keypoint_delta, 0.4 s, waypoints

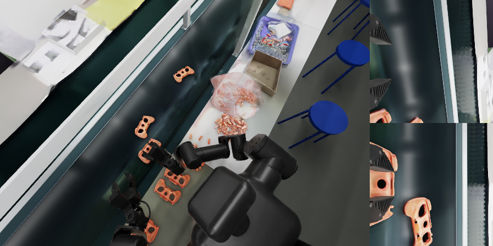R -216 989 201, -69 59 43, 53 1 85, 43. L -323 914 31, -55 58 60, 73 0 68, 59. Camera 1018, 0 94 34, 100 0 0

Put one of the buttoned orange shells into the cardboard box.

R500471501508500512492499487 L500500500503500503497500497
